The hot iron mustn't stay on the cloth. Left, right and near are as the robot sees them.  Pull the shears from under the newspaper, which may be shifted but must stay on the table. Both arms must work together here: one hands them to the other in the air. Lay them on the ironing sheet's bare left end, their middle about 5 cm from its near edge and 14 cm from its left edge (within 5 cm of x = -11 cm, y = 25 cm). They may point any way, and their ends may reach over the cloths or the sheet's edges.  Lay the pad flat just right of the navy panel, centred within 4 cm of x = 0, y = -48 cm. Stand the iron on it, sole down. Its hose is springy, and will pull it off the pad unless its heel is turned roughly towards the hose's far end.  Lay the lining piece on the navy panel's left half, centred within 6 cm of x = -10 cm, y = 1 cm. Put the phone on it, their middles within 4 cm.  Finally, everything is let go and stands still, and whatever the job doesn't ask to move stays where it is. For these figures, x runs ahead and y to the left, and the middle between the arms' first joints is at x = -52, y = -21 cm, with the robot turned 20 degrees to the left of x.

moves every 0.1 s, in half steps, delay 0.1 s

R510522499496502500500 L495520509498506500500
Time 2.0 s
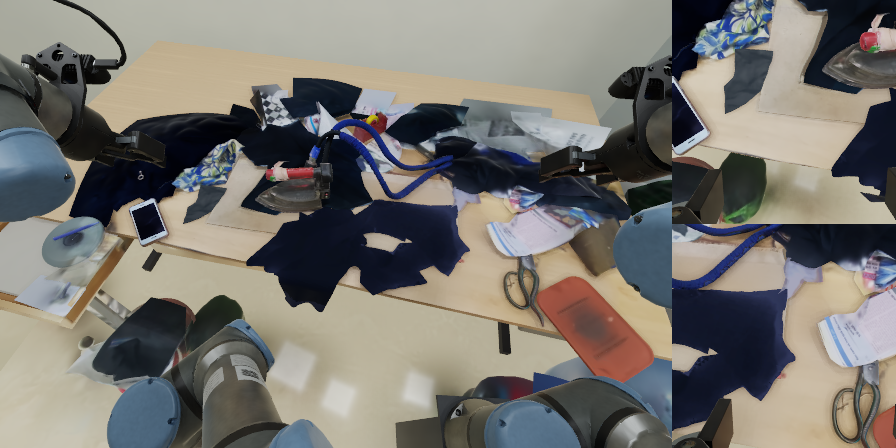C557 R597602335504589545600500491087 L413604348504589545600498495087

R520546498492502501500 L490540519496514502500
R540588498486504503495 L479574536494526505494
R550610499482506504495 L474594545492532505494
R560632499478508504492 L469616553490538505491
R560634497478508502500 L469620557490540505500
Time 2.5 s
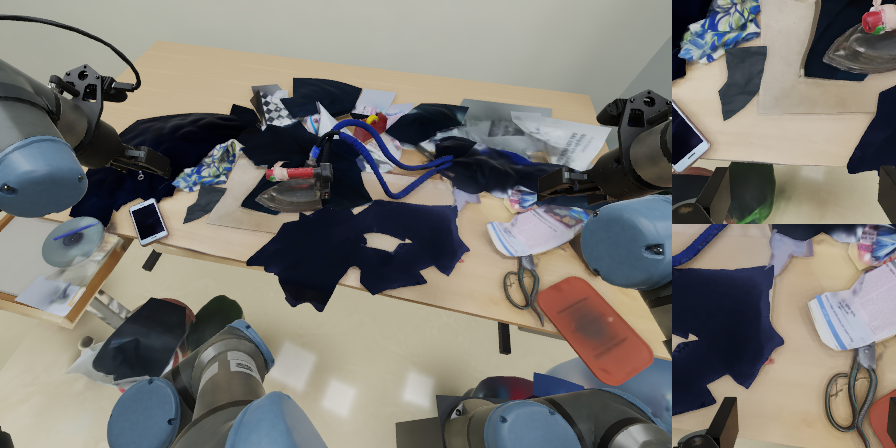C557 R605621335504593535599501488082 L408620356509591540597501477081

R562638496478508504493 L467624559491542507492
R562638496478508504500 L467624557491542507500
R562640496478508504493 L467626557491544507492
R562640496478508504500 L467626557491544507500
R562638496476508504489 L467626557491542507492
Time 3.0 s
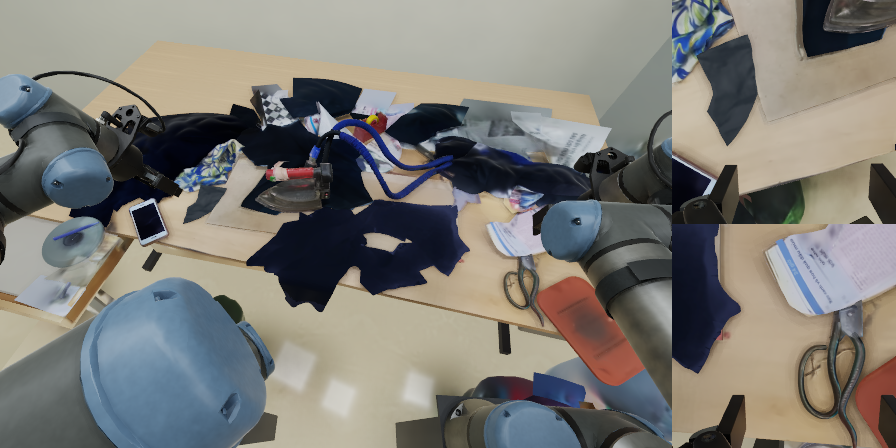C557 R619652334503598519598501481072 L401647369516594529584503446069

R564638496476508504492 L467624557491542507500
R560632495478508502492 L465622557491542507487
R556626495480508504500 L465622559491542507491
R542596496484506503500 L467614555491538507492
R532570499488504503500 L470606551492536505500
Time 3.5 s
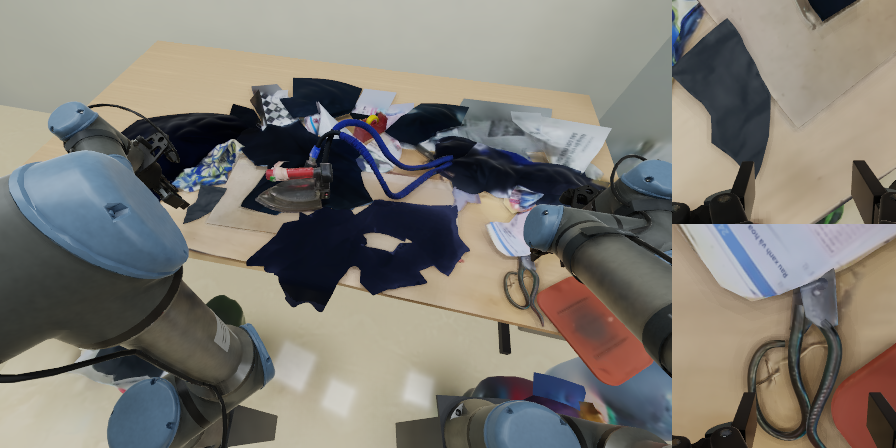C557 R632681333500600502597500475063 L393675382518597516562502422056

R516532501 L477580538494528505500
R508514501 L482562528496522502500
L491528515498510502500
L495514507
hold
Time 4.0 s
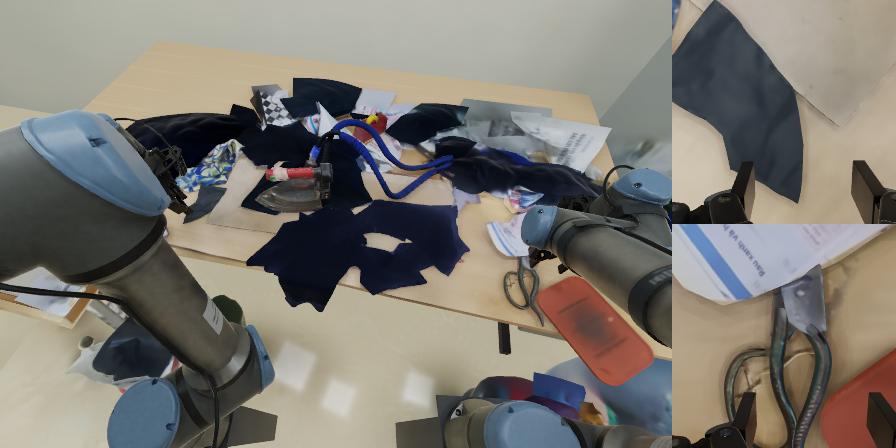C557 R634685334500600500597500475063 L390687387518598511550500414056

hold
hold
R503516514 L498512502495500509488
R507534528500498500500 L498524502489502517488
R508560545500496500500 L498542502484502528471
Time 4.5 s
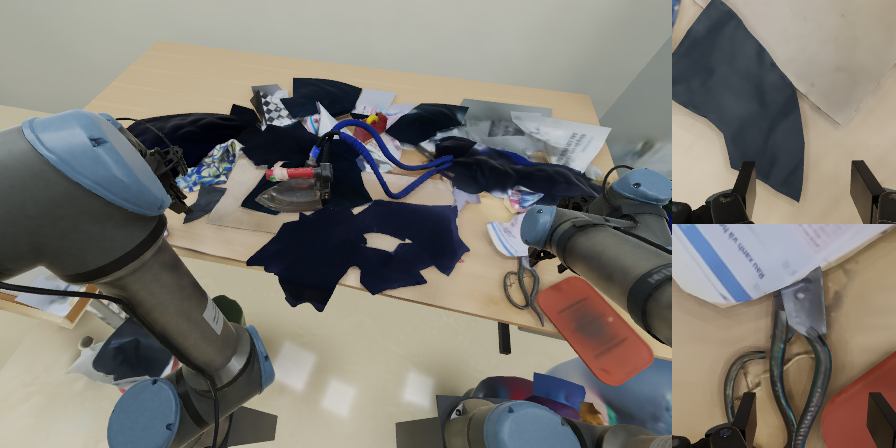C557 R634689337500600500597500475063 L390690387511599507550500413043

R509572553 L498548500483502532482
R506572542 L498550500488500521484
R502560524500498500500 L500546502493500509500
R499544506 L500536502
R498536500 L502532500
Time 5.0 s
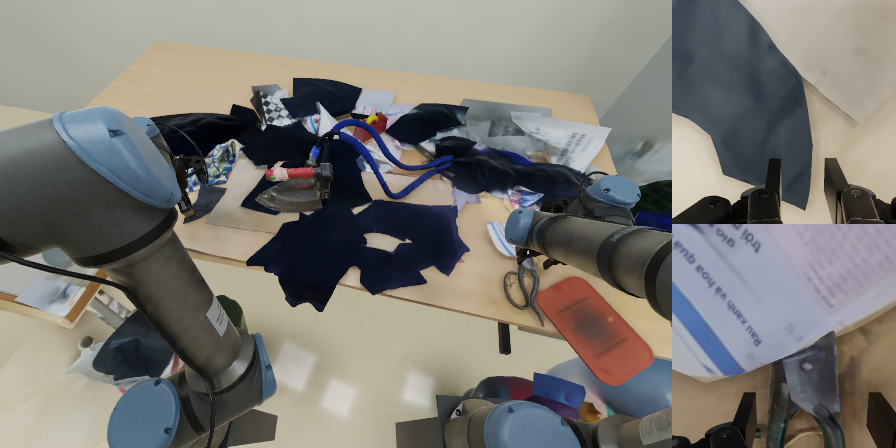C557 R635701343500600500597500477063 L389699388500600500549500413026

R498520498 L500518498
R498508498 L502510498
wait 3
R500502500 L500504498
R500504500 L500504500
R500504500 L500506500
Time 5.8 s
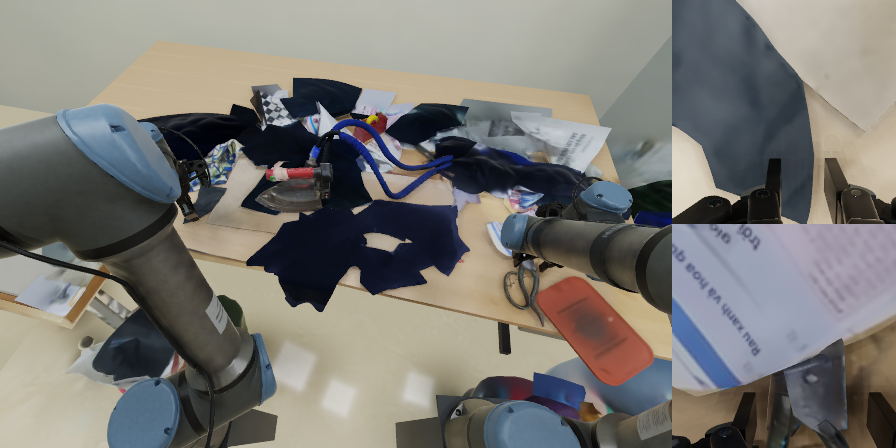C557 R635704343500600500597500477063 L389702388500600499549499413026

R500504500 L500506500
R500506500 L500506500
R500506500 L500506500
R500506500 L500506500
R500506500 L500506500
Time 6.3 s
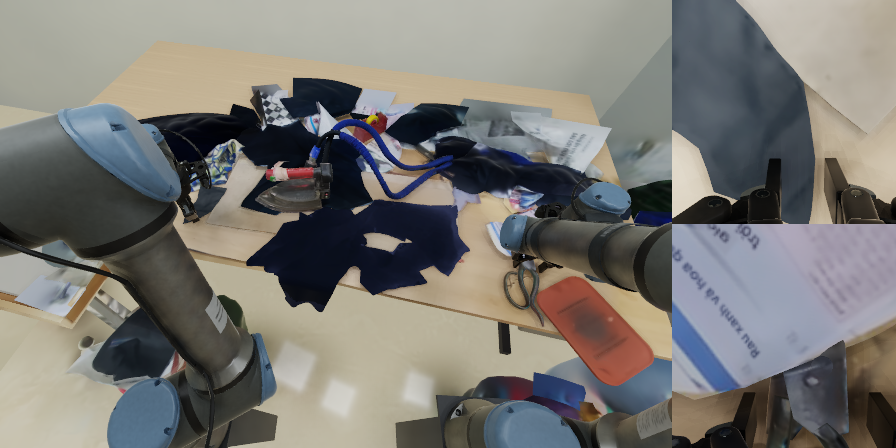C557 R635704343500600500597500477063 L389703388500600499549500413026

R500506500 L500506500
R500506500 L500508498
R500500500 L500500500
hold
R500498498
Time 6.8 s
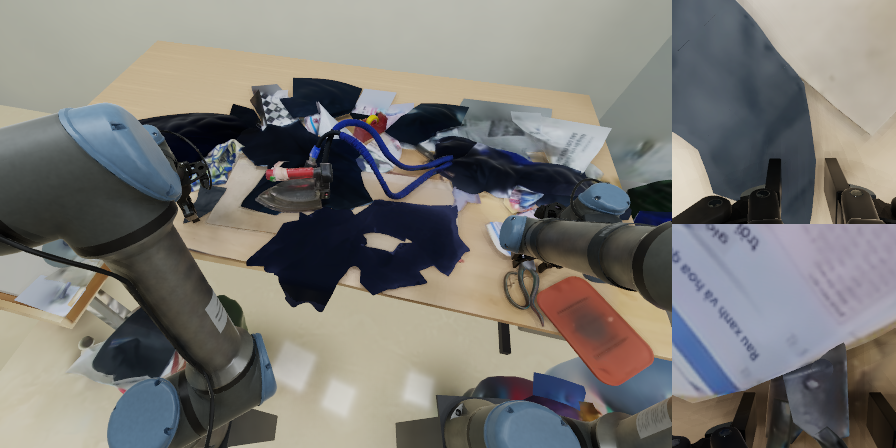C557 R635705343500600500597500477063 L389703388500600500549500413026

R500496500 L500496500
R500494502 L500494500
R500496502 L500494502
R500496502 L498494502
L498494502
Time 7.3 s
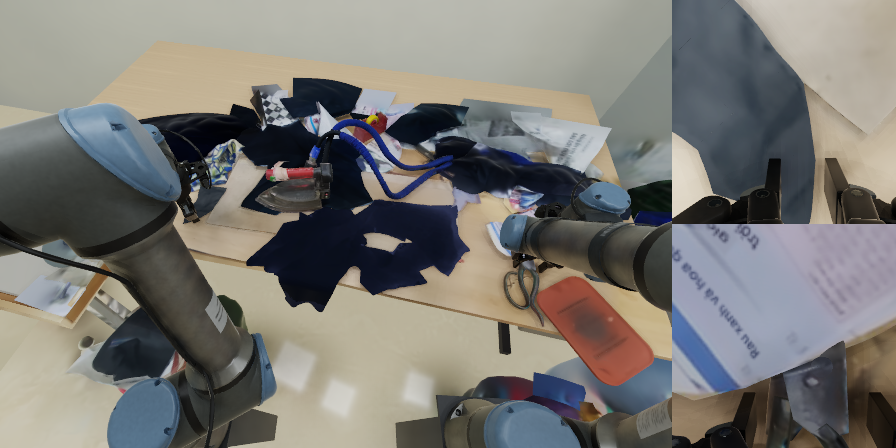C557 R635705343500600500597500477063 L389703388500600499549499413026

R500500502 L498496502502500500476
L498494502502500500476
R500504502 L498496502502500500478
R500506500 L500496500500500500494
R500506500 L500498500500500500493
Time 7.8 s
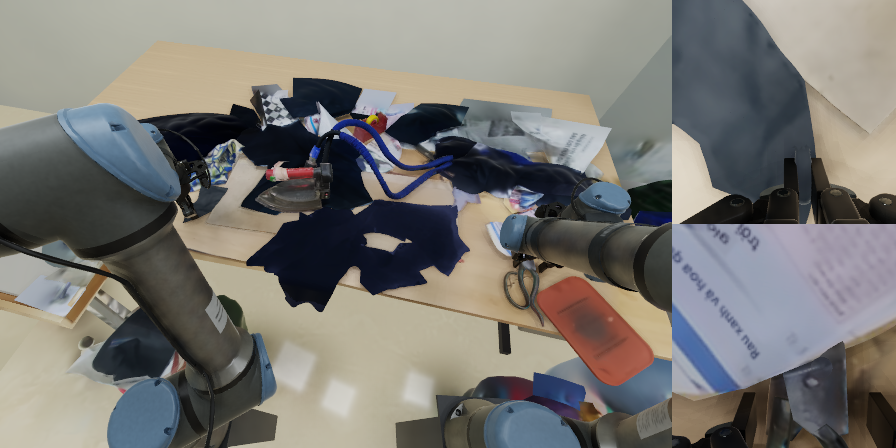C557 R635705343500600500597500477063 L389702388500600500549500413009

R500506500 L500500500500500500493
R500506500
R500506498
R500508498
R500500500
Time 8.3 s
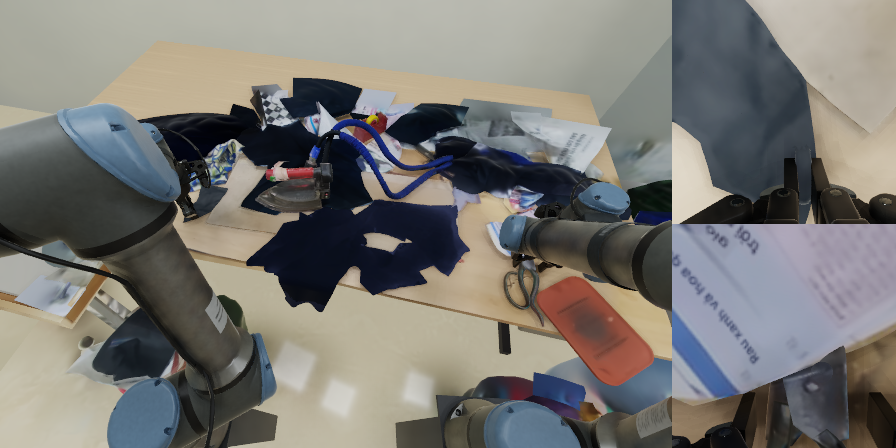C557 R635705343500600500597500477063 L389702388500600500549500413009

R500500500
R500496496
hold
hold
hold
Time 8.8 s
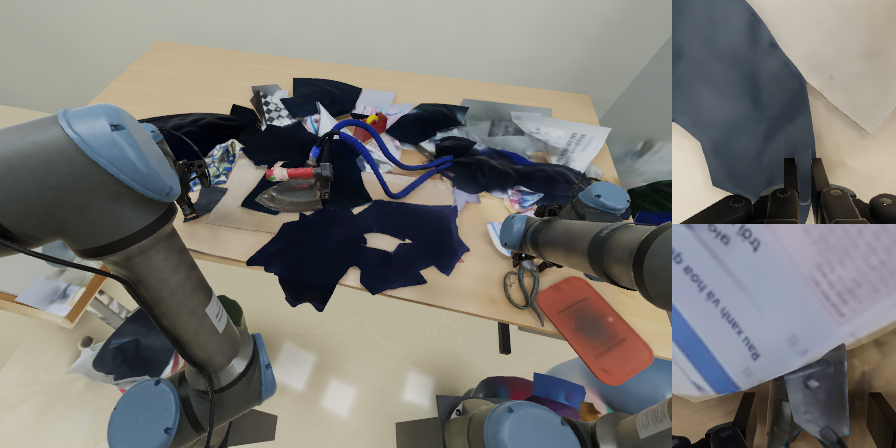C557 R635705343500600500597500477063 L389702388500600500549500413009

hold
R500498500 L502482500
R500494500 L504462500
R504496518 L510422499
R507496537 L514396499
R513502555 L524366496
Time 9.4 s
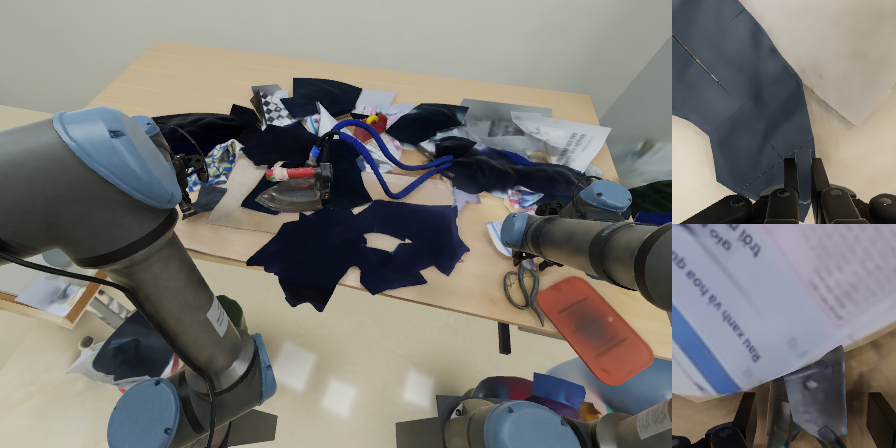C557 R636703346500600500597500477063 L391691387500600500549499413009

R513502557 L530356495
R511504559 L551368491500490500492
R511502559 L565390488500478500492
R509504553 L573430483500454500492
R510504547 L569452486502436502492
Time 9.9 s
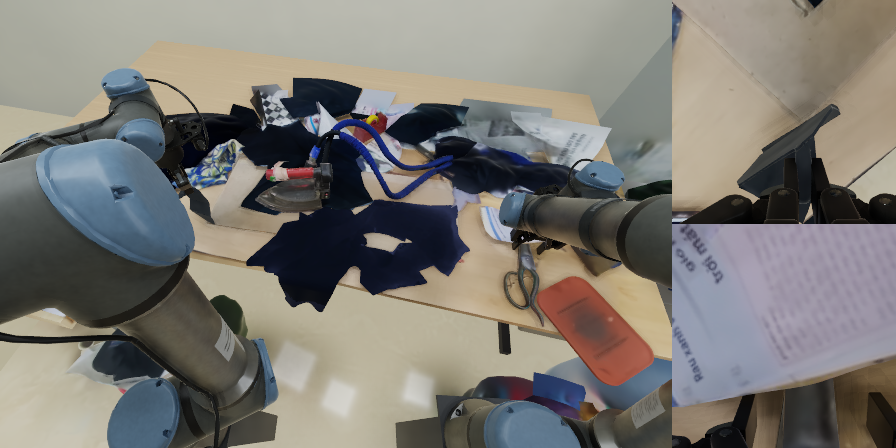C557 R639703360500600500597500477063 L402665385500600499560499420009

R504500526500500500460 L571478486500424502492
R501496512500500500460 L577486483500424500492
R498496500500500500460 L583496480500426500492
R498498500500500500465 L586500478500426500492
R498500500500500500480 L591502480500424500492
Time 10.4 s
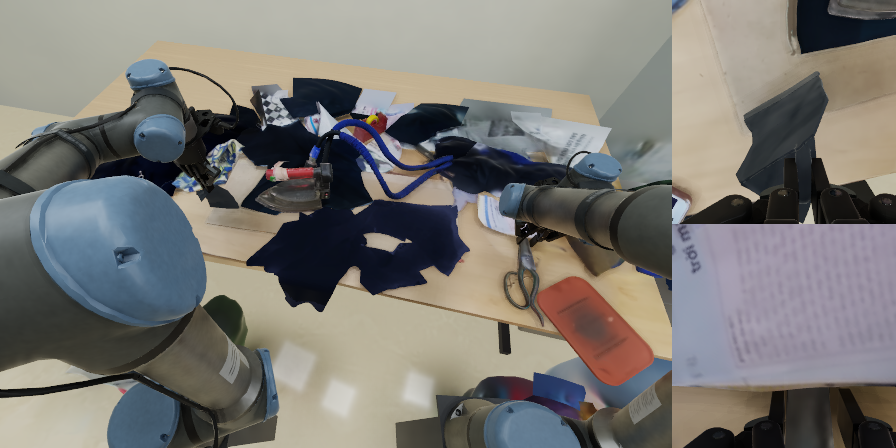C557 R640703363500600500597500477028 L421662381500600500596500473009

R498500500500500500484 L589502480500424500492
R498500500500500500484 L591502480500424500492
R498500500500500500484 L589502480500426502492
R500490502490500503490 L589504480500424500492
R500480502480500504490 L587504480500424500492
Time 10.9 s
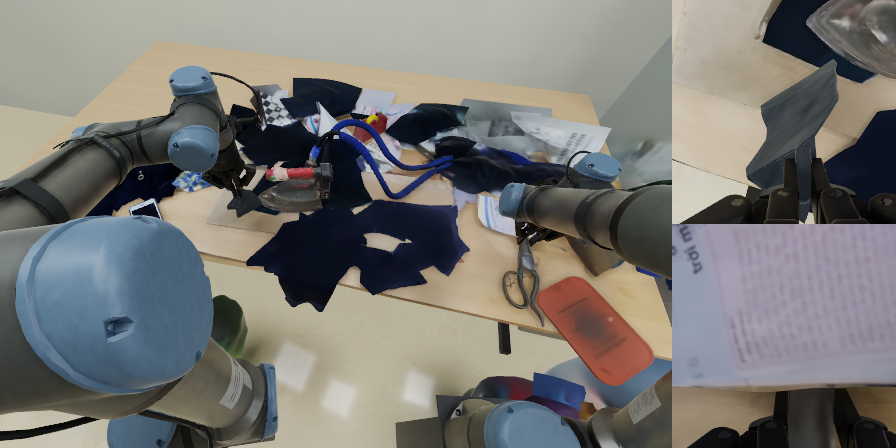C557 R640702363499600497597500477028 L441663377500600500595500532009

R502462504463500507490 L589512480500434500492
R500456502453500510490 L588520478500446500492
R500450498445500513490 L594538475500470500492
R497452488447500513490 L598552475500486500492
R490466453465500509490 L602564475
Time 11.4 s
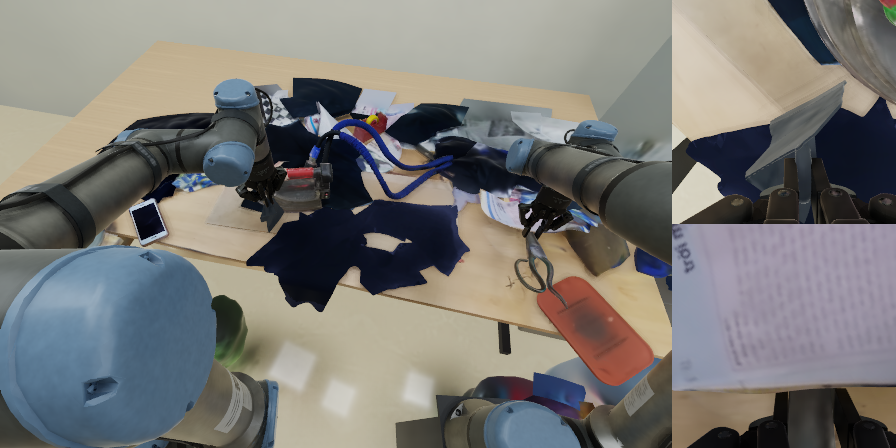C557 R640692362492593465597500477027 L460669373500600500581500558009

R483480423486500503490 L600566475
R477494400 L598566475
R479490405 L600566475
R483494423 L600566475
R489494441 L600566475
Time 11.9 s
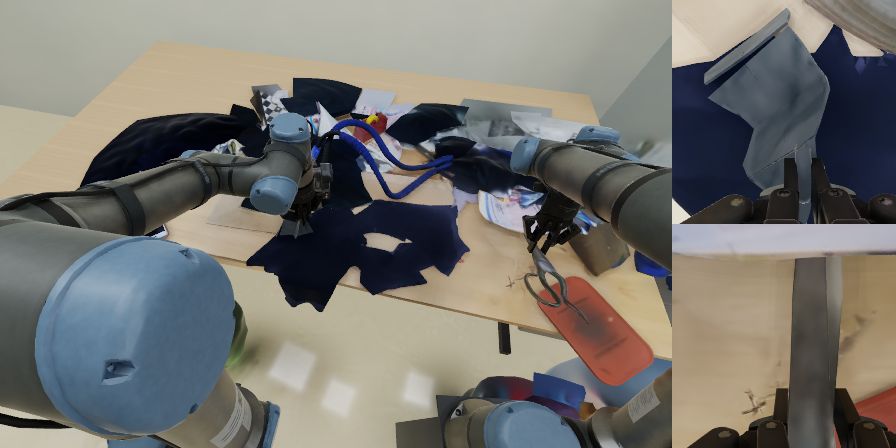C557 R635689343491591459597500477027 L484685367500600500581500559009

R495498470 L598566475
R499498486 L598566475
L586554478
L577542483
L561528486
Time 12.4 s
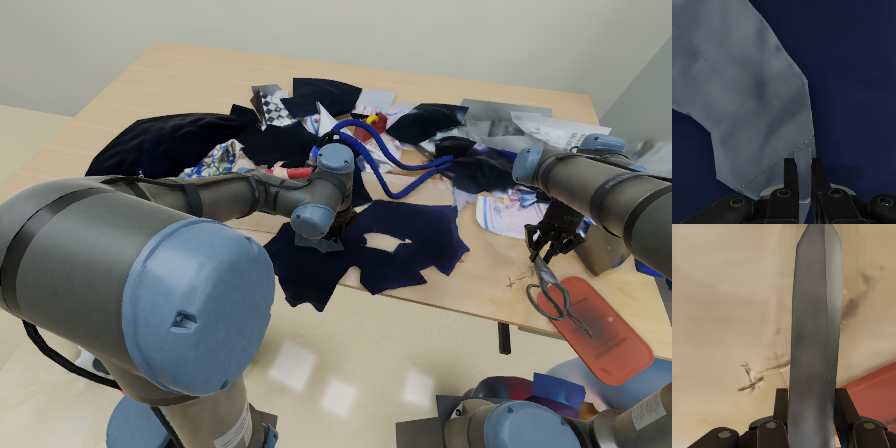C557 R634689340491591459597500477027 L502697362500600500581500559009

L555522489
L532510493
L514504497
hold
hold
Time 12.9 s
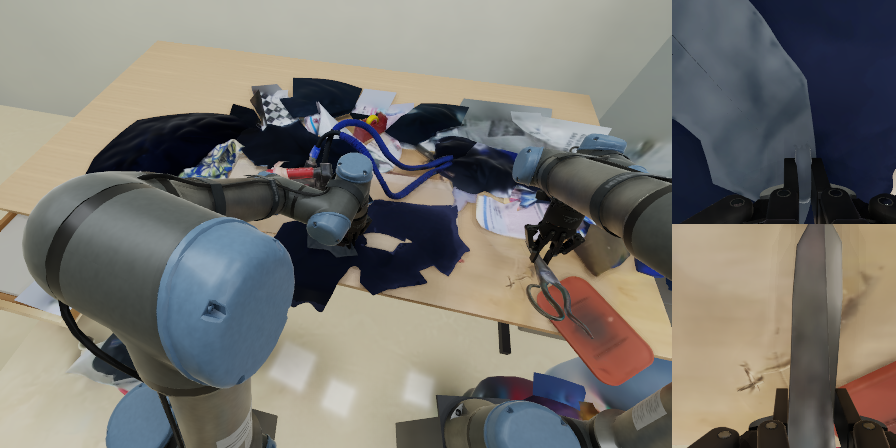C557 R634689340491591459597500477027 L509699360500600500581500559009

L500500500500500500520
L500502500500500500520
R484494499502512498490 L500484500500500500520
R466488497506522495490 L500466500500500500508
R433478496513544491490 L500432500500500500506
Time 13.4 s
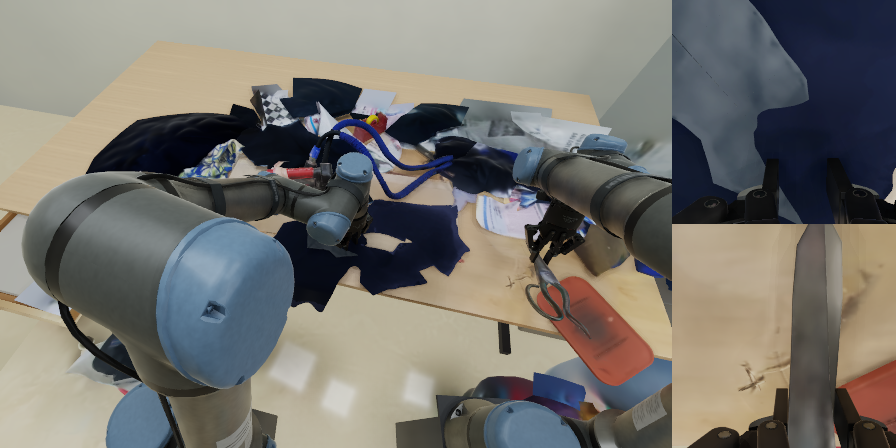C557 R631687339489592462595498468027 L509696360500600499581500559028

R415472496517554486490 L500414502500500500506
R399466495521568484490 L504384498500500500521
R397464495521568484490 L508368495500500500516
R395466493521570486490 L524372478497490494518
R395468495521570486490 L537392467493478489505
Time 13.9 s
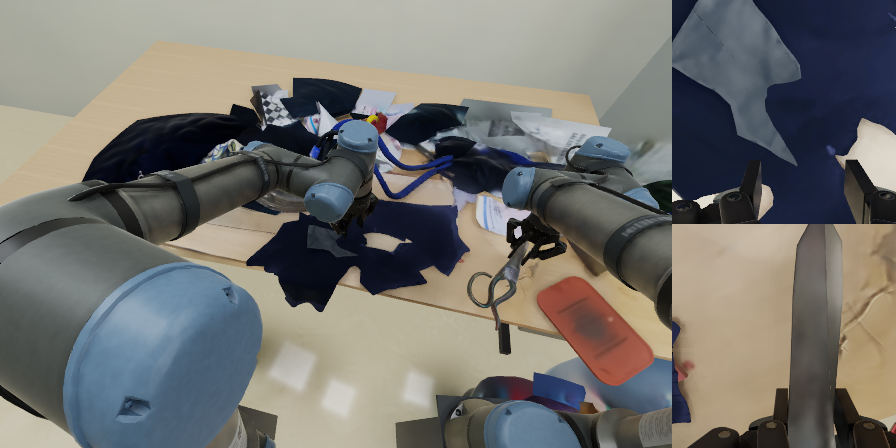C557 R609680338486598484567497425027 L512671358502600498579500561052

R385472492515572487490 L550424449484458479510
R375474491511572485490 L554442449480446476506
R365480490505572486490 L557462443478442474514
R360482489503572488490 L557470443480446476507
R358486489501574490490 L546480452484458481508
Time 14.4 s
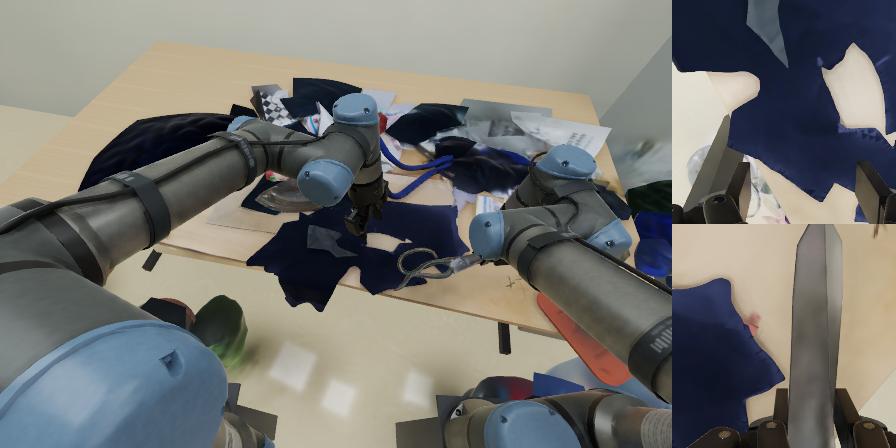C557 R580675336492600497515498401027 L524660346522597488549499587068

R356488487501574490490 L535484463489468485500
R362490488501570488490 L516492482495484492500
R368490488501566490490 L507498491498494496500
R401492491499552492490
R425494495499540494490
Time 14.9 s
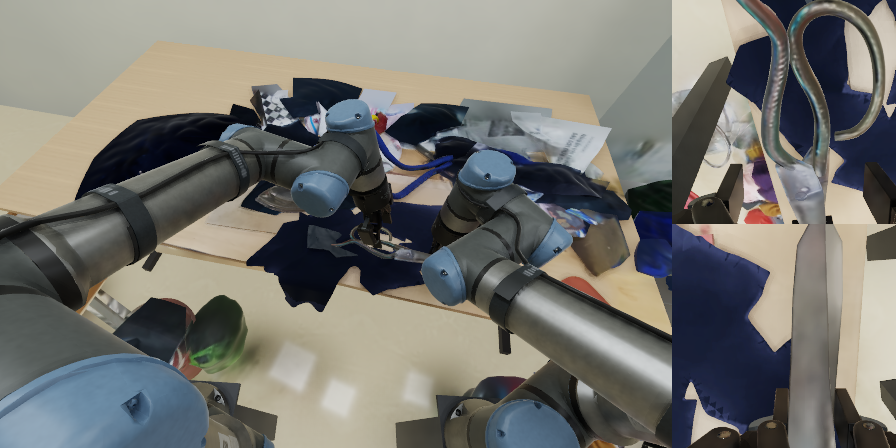C557 R554673333498600500468499405027 L527659343528595487540500592068

R464498497500518496490
R482500498500508498490
hold
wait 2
L506524497
L514548497
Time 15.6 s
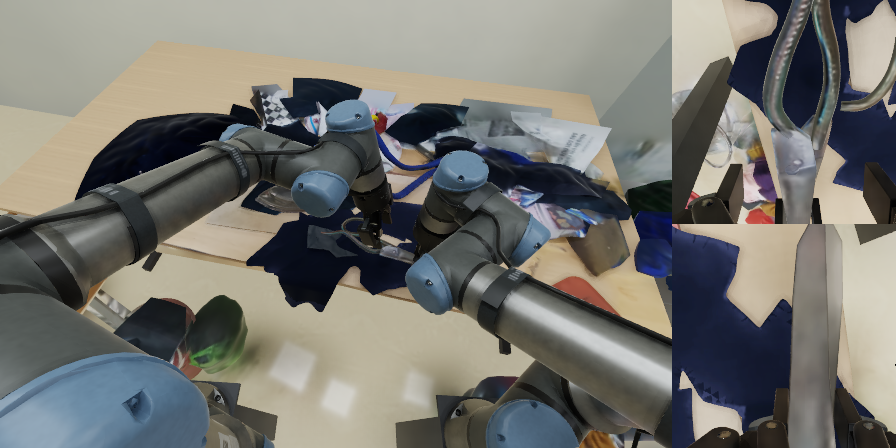C557 R549673333500600499460500408027 L527659343528595487540500592068

L518572494
L520574494
L516562495
L514546495
L506524495500500500460
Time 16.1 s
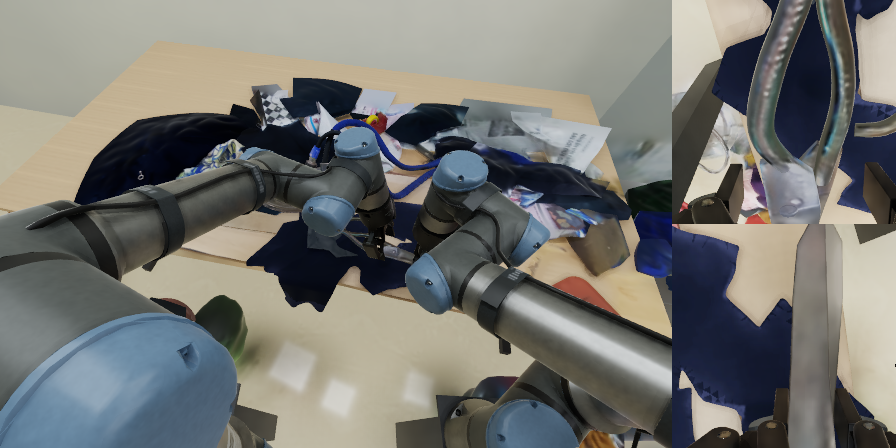C557 R549673333500600499460499408027 L531673342528595487540500592068

L502514496500500500460
L500504498500500500460
L500502500500500500461
L500502500500500500464
L500502500500500500464
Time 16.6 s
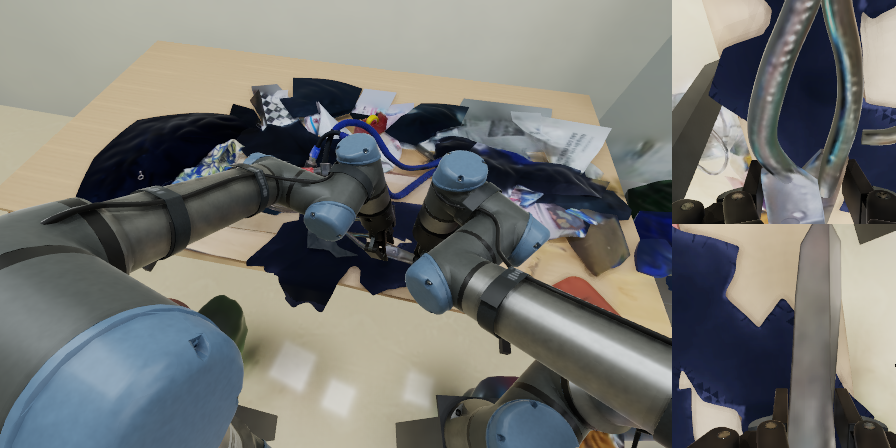C557 R549673333500600499460499408028 L531675342528595487540500592046

L500500500500500500464
hold
R500498500500500500532
R500496500500500500532
R500496500500500500532
R502498500500500500522
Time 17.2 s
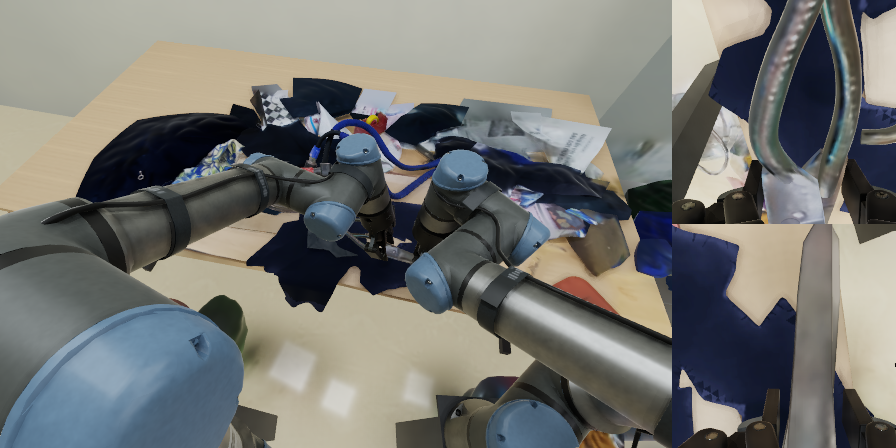C557 R549672333500600499460499408054 L531675342528595487540500592045

R502500500500500500510
hold
R518484494500500500510 L477502510
R531466487500500500510 L453506518
R570462478496516500511 L409510536
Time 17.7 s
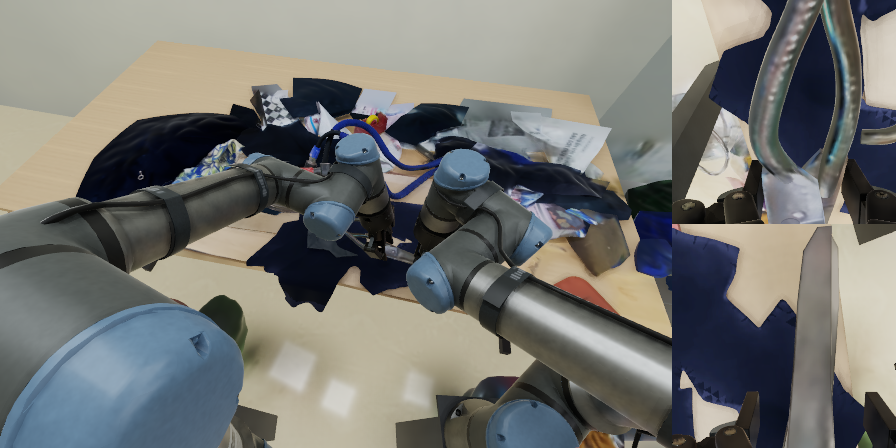C557 R552670332500600499460499408069 L528675343528595487540501592045

R596470471494534501500 L386510546
R627492464488556501500 L363512557500502500490
R635506462486566501500 L361512559
R643518461484572501500 L357514559
R641516463486572501500 L357514559500502500490
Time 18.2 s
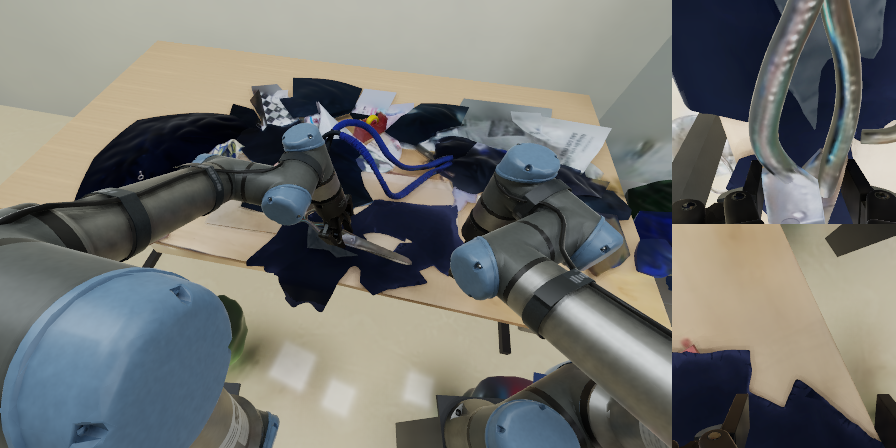C557 R578668325497600492428492431071 L500678355528595487541501591045

R641516463486572499505 L355514557
R641516463484570499505 L357514557500504500490
R641516463484570501506 L357514559
R641516463484570501500 L357514561
R639516463486572501500 L357514561500502500490
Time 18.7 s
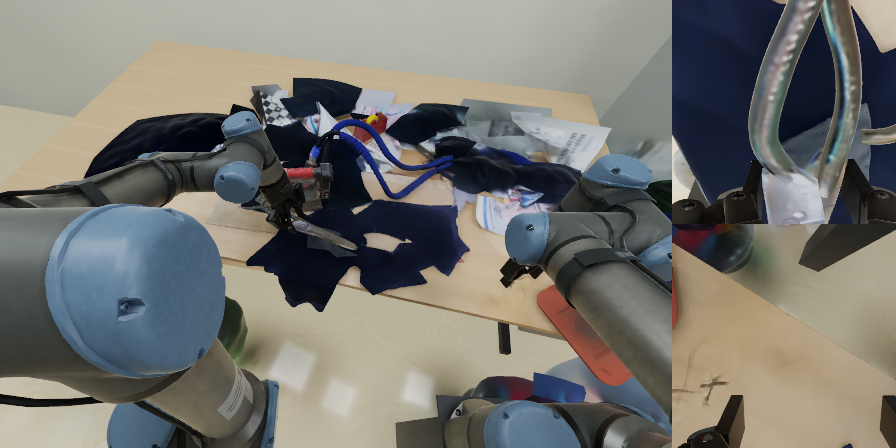C557 R610671317490598484403486481077 L467682368528595486543501590045

R641516463486572501500 L355516561
R639516463486572501510 L361528561
R641516463484572501510 L363540561500502500490
R639516463484572501509 L383558557
R641516463484572501500 L398566553
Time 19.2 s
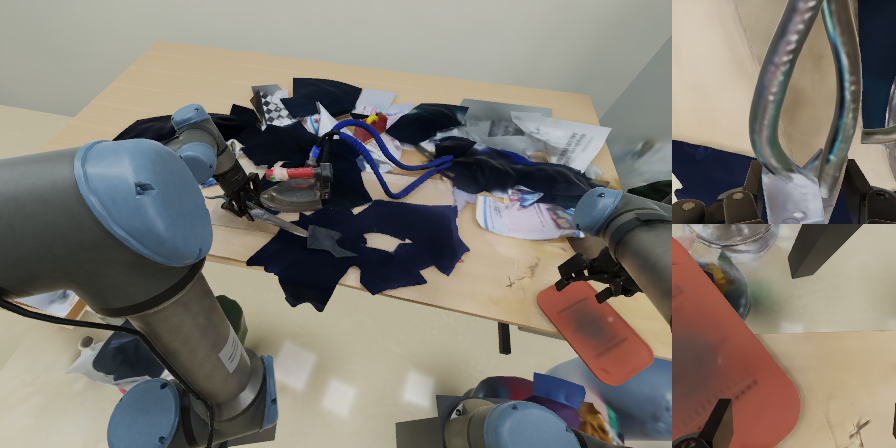C557 R641674309479596481408487537087 L437689381528595485545501589045

R639518463484570501500 L435562538
R639518463484570501500 L458548526
R639518463486570501500 L485536511
R641516463486572501500 L491532507
R631516466486568501500 L498518500
